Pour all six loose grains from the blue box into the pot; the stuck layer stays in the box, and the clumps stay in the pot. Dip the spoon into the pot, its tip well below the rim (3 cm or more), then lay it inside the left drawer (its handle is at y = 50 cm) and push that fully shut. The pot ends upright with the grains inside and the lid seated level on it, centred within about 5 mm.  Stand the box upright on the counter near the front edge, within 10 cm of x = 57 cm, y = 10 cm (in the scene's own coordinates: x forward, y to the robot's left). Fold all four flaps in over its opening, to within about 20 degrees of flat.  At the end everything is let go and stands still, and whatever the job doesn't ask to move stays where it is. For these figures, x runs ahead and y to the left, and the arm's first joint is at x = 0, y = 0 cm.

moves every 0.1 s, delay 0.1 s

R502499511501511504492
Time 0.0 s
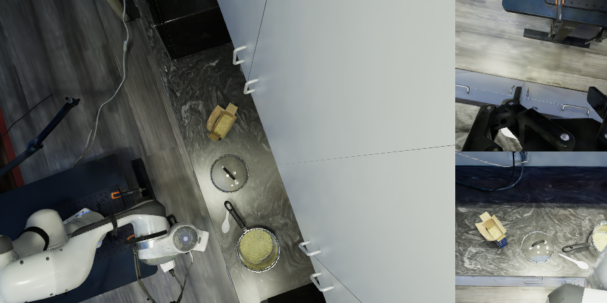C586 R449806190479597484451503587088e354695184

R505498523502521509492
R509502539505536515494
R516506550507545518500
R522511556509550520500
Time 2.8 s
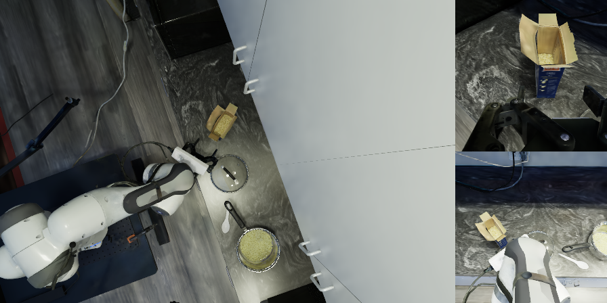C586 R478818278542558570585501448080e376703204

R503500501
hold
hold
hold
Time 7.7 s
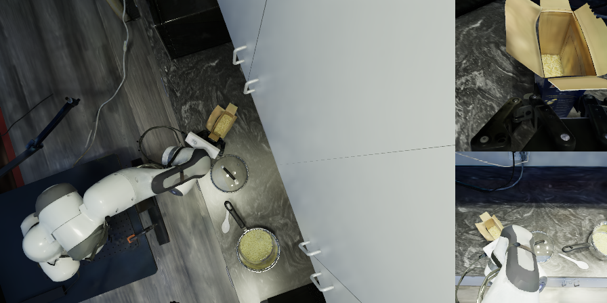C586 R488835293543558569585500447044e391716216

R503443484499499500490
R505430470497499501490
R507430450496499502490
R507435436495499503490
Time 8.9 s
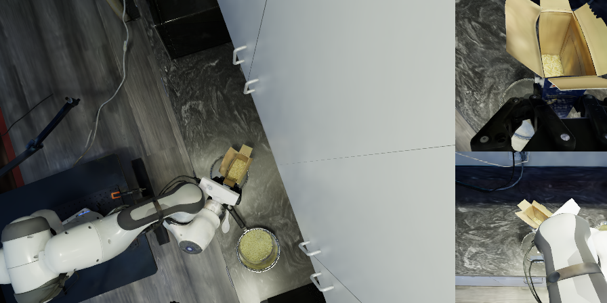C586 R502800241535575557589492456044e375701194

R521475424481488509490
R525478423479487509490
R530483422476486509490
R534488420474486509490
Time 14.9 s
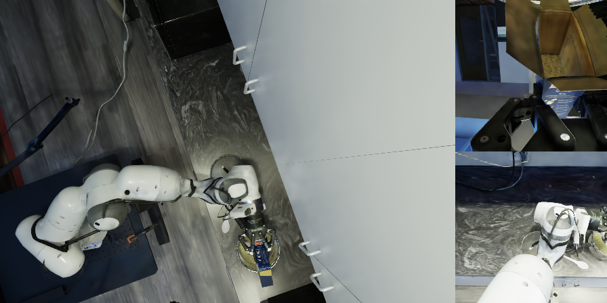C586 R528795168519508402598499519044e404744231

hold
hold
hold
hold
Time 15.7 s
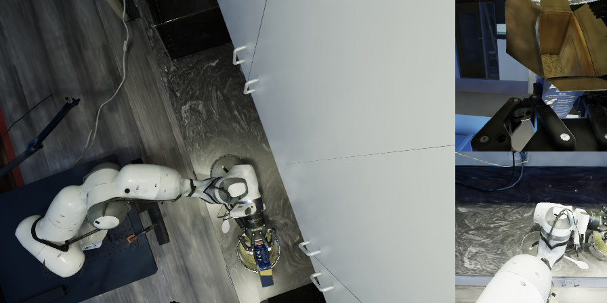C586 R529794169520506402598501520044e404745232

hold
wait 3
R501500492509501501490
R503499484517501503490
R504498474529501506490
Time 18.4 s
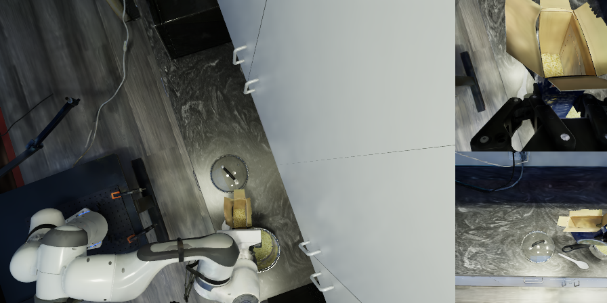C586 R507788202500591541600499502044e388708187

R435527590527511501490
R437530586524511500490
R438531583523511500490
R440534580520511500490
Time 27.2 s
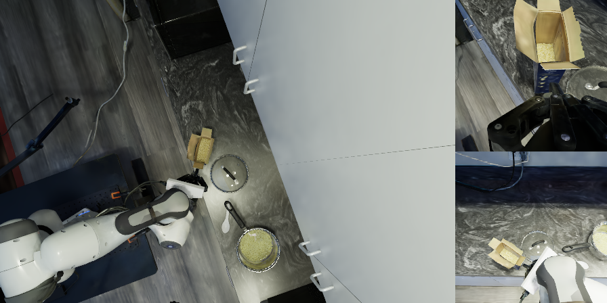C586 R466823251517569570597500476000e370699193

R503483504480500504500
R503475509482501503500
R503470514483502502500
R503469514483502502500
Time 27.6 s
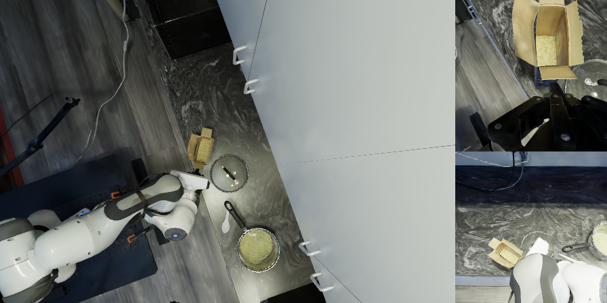C586 R467820252511582557598502478000e367698194

R505475519480502502500
R506480525478502503500
R506491530476501504500
R507500533476501505500
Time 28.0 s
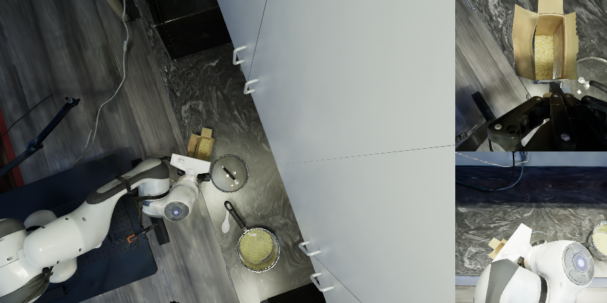C586 R468813256509592537597500477000e365698195

R509511528479501505500
R510520524483501505500
R509520516488501504500
R508516511491500503500
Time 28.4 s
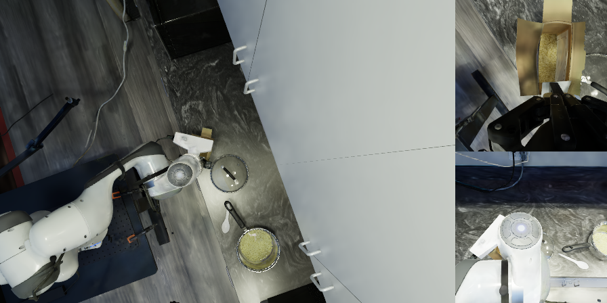C586 R468814263505599516597499476000e370700200

R505509508495500502500
R503503507
R502492508497499502500
R501483509496499502500
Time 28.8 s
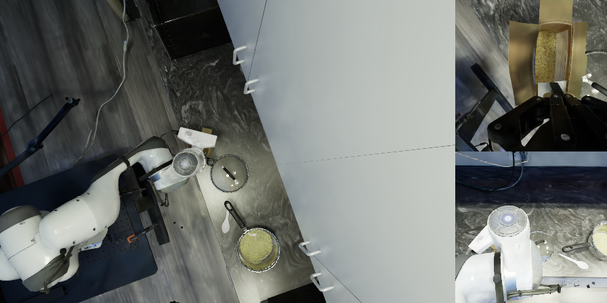C586 R470817264503599510597500475000e374702203

R505478525493499503500
R508478540491499503500
R512486556488499503500
R515495567486499504500
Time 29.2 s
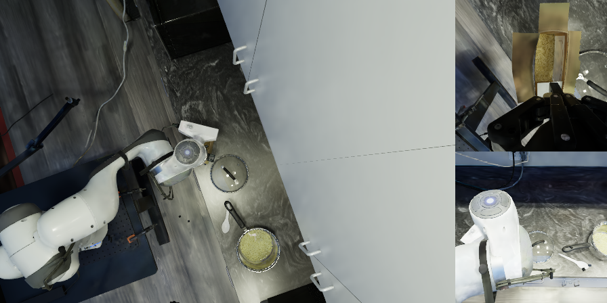C586 R470810268501600502597500475000e376704205

R519503572485499505500
R521506575484499505500
R523513571486499505500
R523519567489499504500
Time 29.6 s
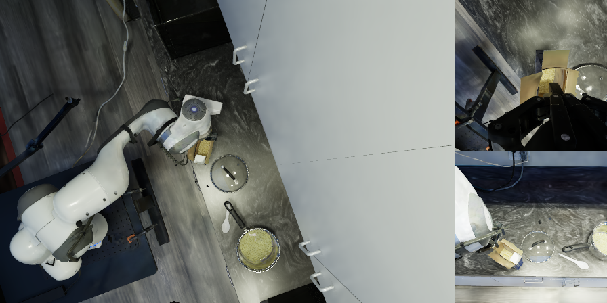C586 R473808284497599486597499476000e385714218

R519531552493499503500
R515539537497499502500
R510540518
R504535504
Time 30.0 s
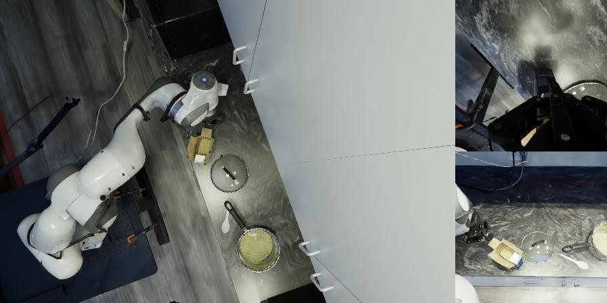C586 R477816297495597477597499475000e394729231

R500520495
R497508491503498500500
R494493490503498500500
R491482490503497501500e485475490
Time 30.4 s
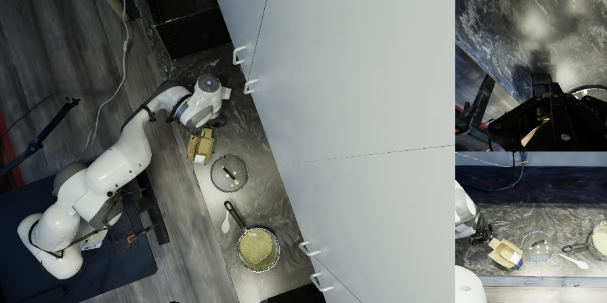C586 R479823294494597475597499474000e395732232

R488473490503497501500e483472489
R486470490504496502500
R481474489506496503500
R479478485508496503500
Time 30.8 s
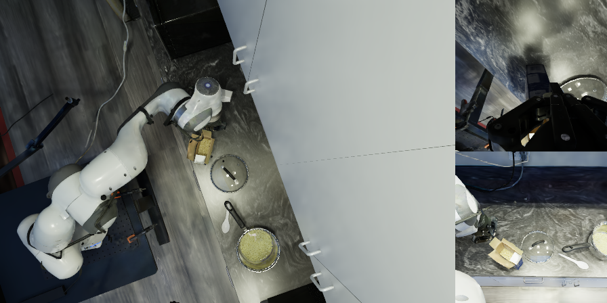C586 R480817290497597475596496473000e393728230

R478486480511496502500
R477492476515496501500
R476500472517496501500
R474505470518496501500
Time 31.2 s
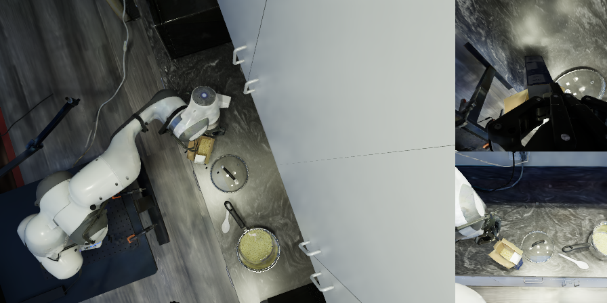C586 R480812285499598481596496474000e389720224

R474511475517496500500
R474515481516496500500
R476513490512496500500
R479510497509496501500
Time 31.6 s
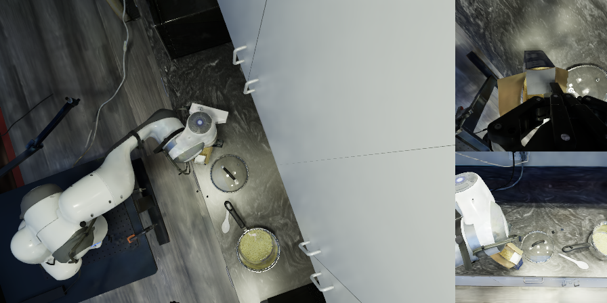C586 R478815277500600493596498474000e384712216

R482505503507496501500
R486501506507496501500
R488491506506497501500
R489482504506497502500
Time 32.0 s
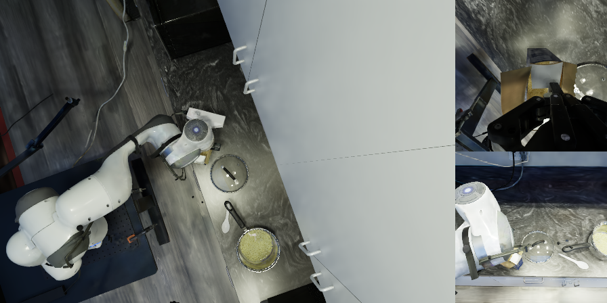C586 R476817275501600495596498474000e382709214

R498473498505479502500
R505468492505461503500
R518473486504443503500
R527481485504435504500
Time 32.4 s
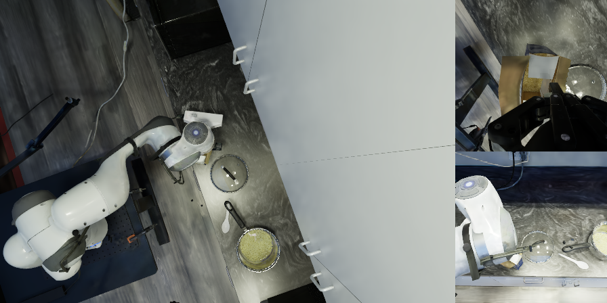C586 R478811272502600496600498494000e381708211

R522490491503448504500
R521503496506448506500
R514509504507459506500
R517517505510453508500
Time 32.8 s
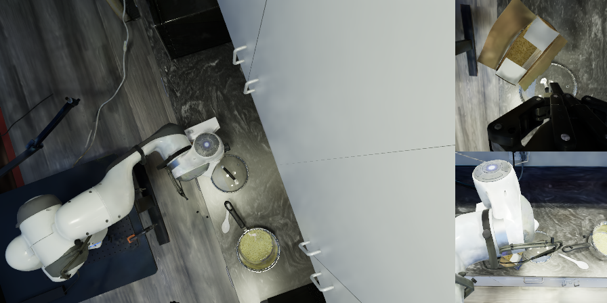C586 R485807265501600498590500544000e384709209

R513515507510462508500
R509522509511453511500
R504528512512445514500
R496531517512448515500
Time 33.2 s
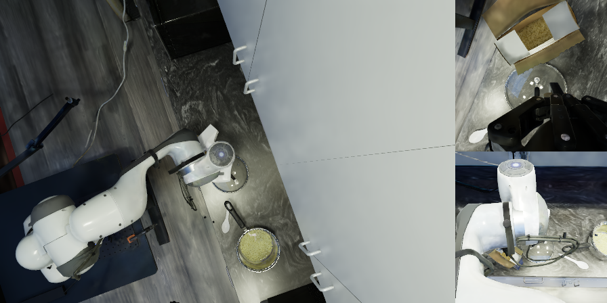C586 R489813263493600501564503577000e391713208

R491531519512456516500
R493522520510471512500
R495511519508483508500
R498501518507490504500
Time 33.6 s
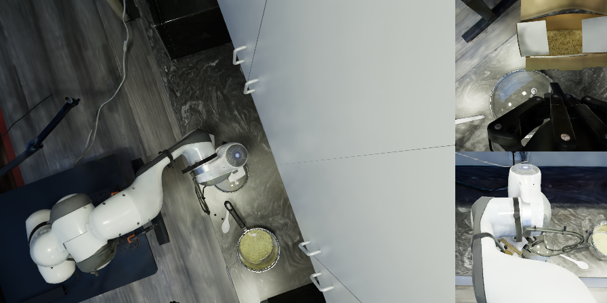C586 R487822263479598501530505595000e399720208

R498496516507494503500
R497495514506495502500
R497497512506496503500
R498499510505497502500
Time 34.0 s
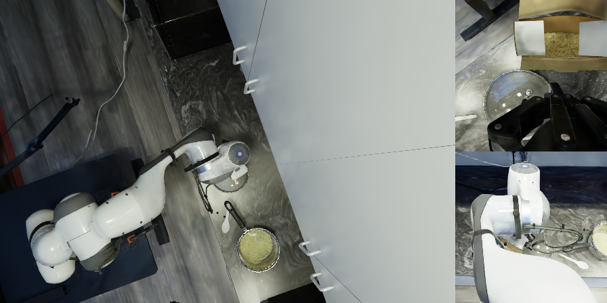C586 R487822265478597503525503597000e400721209

R499500506503498501500
R500501503
hold
hold
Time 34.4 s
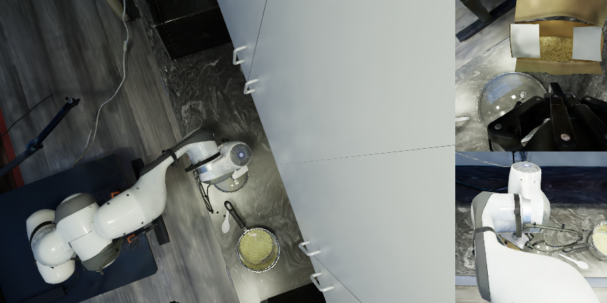C586 R487821267476597505523500597000e401722209

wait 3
R496498501
R491495503
R489493504
R487490503
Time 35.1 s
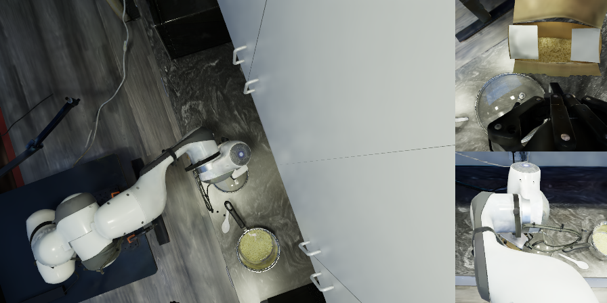C586 R486821268476597506522500597000e401722209

R486488500
R486486498499501498500
R484486497498501496500
R483486497497502495500
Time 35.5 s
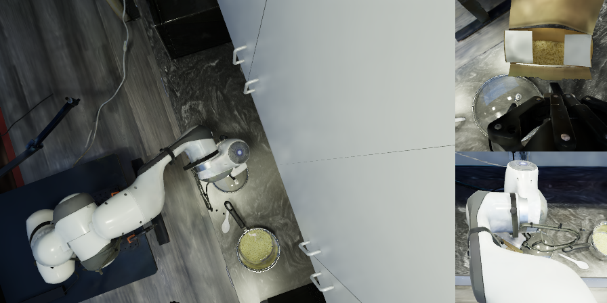C586 R486819270477597506521499598000e400721209

R482487497496502492500
R484489496496502490500
R483492494495502487500
R483493491494502485500
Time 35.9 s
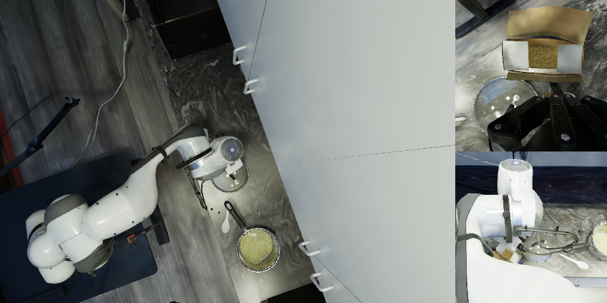C586 R483816272481598506521498598000e396717208

R481495490494502485500
R479496490494502485500
R477499490494502488500
R477502490495502490500
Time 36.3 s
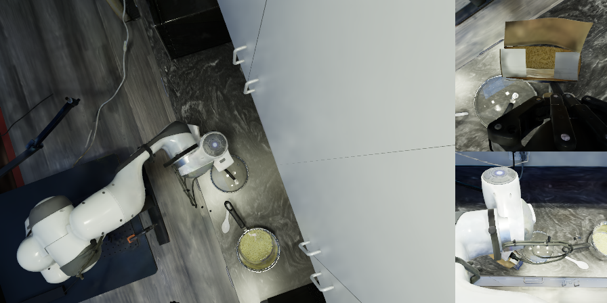C586 R480815273492600504521498598000e389712208

R479505489496502493500
R482508489497502494500
R487508488497502495500
R490506489497502495500
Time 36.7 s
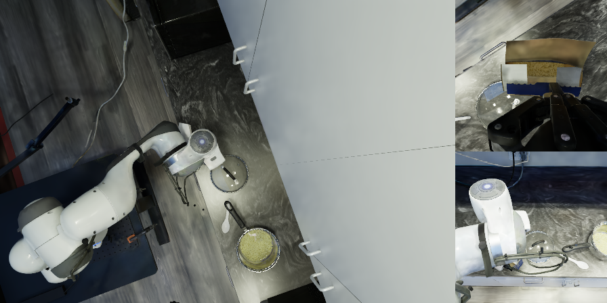C586 R475816274496600502522499598000e385709207

R492493490497501496500
R492480491497501496500
R486469492497501496500
R479461493497501497500
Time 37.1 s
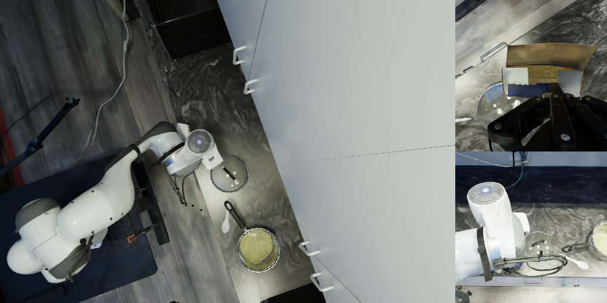C586 R474815274497600502522498598000e383708207

R465463496497502497500
R453468499497502498500
R442483501498502498500
R437495501498502498500
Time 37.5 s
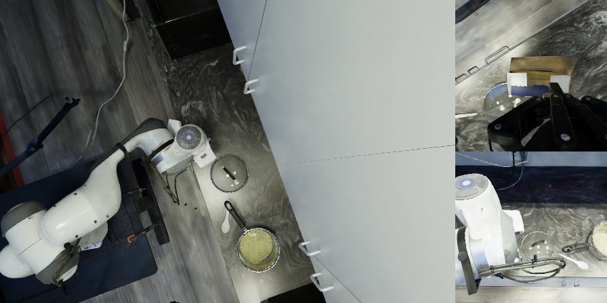C586 R468805276498600501521499598000e377704205

R443513498498502499500
R452526496499503498500
R471537494500503498500
R484542492500503498500
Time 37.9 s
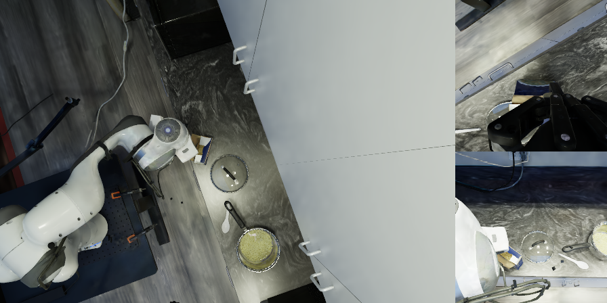C586 R453808278498600499521501598000e370701204

R499533490501502498500
R510524490500502498500
R518508490500502497500
R522496490500502497500
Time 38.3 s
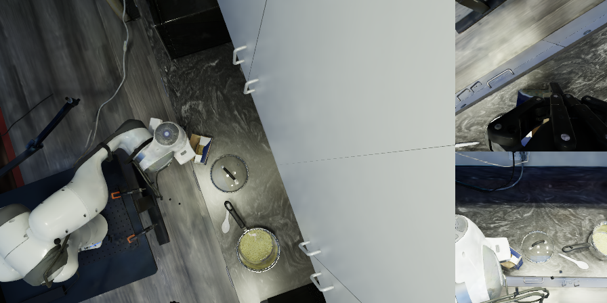C586 R452817277497600500522501598000e371701204

R525487491
R527483492
R528486491
R530489490
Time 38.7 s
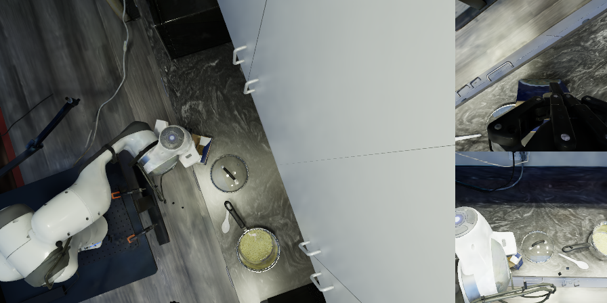C586 R458814275499600501524499597000e372702204

R533495489
R535500489
R534504490
R533507490
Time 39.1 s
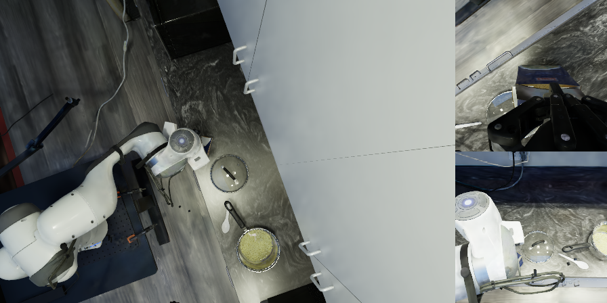C586 R466811273500600502524498597000e376703204

R524511493
R516513494498498500500
R508513496497498500500
R504512497498498499500
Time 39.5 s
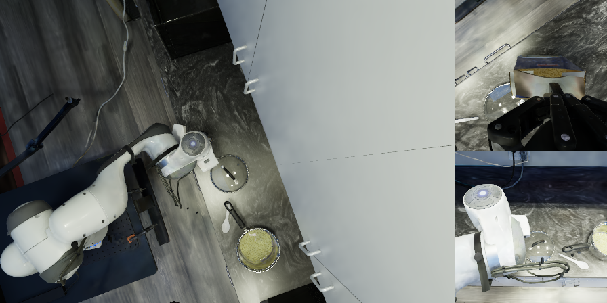C586 R472814272499600502524498597000e380706206

R503508497498498498500
R503504497498498498500
R504502497498498497500
R504501497498499497500
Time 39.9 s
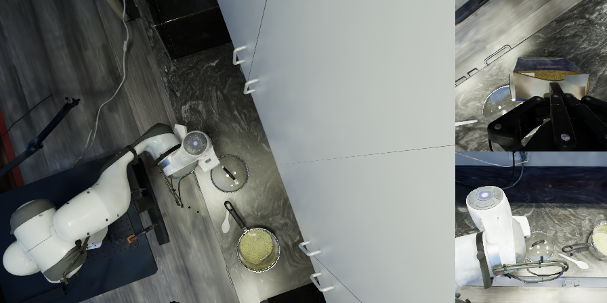C586 R472816272497600501524499597000e382707206

R504501497498499497500
R504501497498499497500
R503501498
R502502498
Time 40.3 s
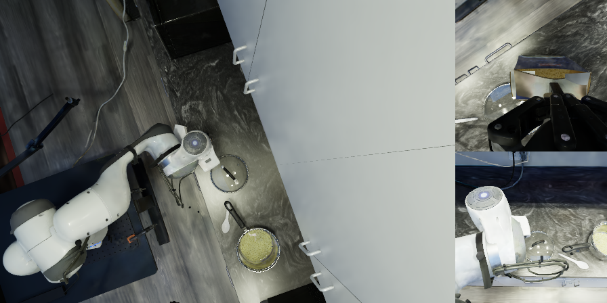C586 R473816271499600500523500597000e382707206

R500502499
R500502499
R499501499
R499501498
